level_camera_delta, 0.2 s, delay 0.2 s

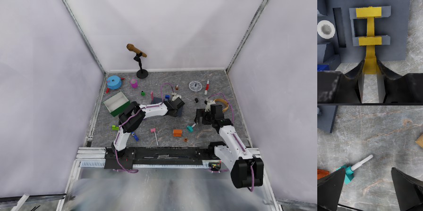R 254 888 389, -22 77 60, 97 21 9, 85. L 65 941 469, 17 84 52, 95 0 -31, 18. Camera 971, -4 87 50, 100 5 0

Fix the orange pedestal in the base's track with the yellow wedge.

R500500500 L486499468497500504482
